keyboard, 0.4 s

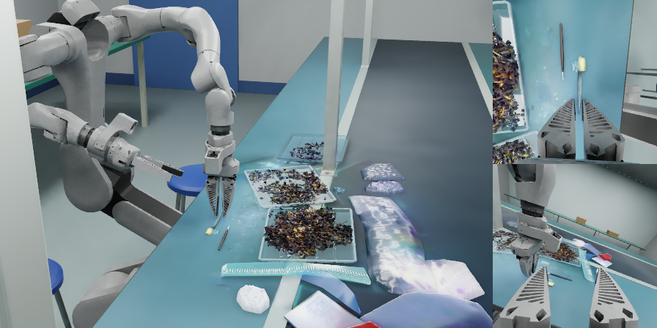R -191 617 1513, 91 34 -22, -11 -31 -94, 119. L -75 783 1638, -1 100 -4, -98 0 22, 18. Camera 805, 0 36 93, 100 0 0

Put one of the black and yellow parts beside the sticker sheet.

L> d5 r25 w6 i1 e9 z2
